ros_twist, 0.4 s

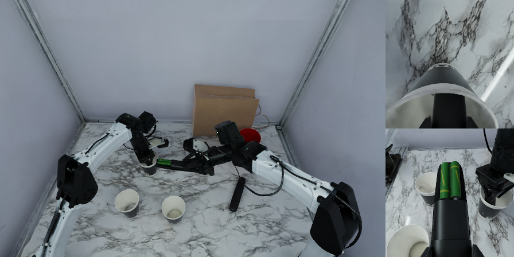R 303 -24 251, 0 89 -45, 100 0 -1, 33. L 423 146 101, 3 -15 -99, -88 -47 4, 31. Camera -88 -29 853, 68 -2 -73, -1 -100 2

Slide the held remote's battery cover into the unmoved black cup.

right_twist: {linear: {x: 0.000, y: 0.000, z: 0.000}, angular: {x: 0.00, y: 0.00, z: 0.00}}
right_gripper: {position: 0.000}
left_twist: {linear: {x: 0.001, y: -0.001, z: -0.002}, angular: {x: 0.00, y: 0.01, z: -0.01}}
left_gripper: {position: 0.000}
